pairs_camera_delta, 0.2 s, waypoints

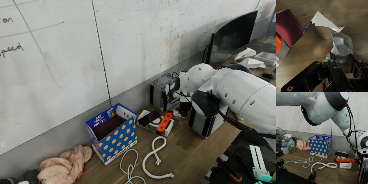R 327 164 1187, 10 85 52, 86 -33 38, 25. Camera 888, -4 -81 -59

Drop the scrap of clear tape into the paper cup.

position x=+12 y=-69 z=-48 rotation rx=+3.4 ry=-0.5 rz=-0.3 grip=-25
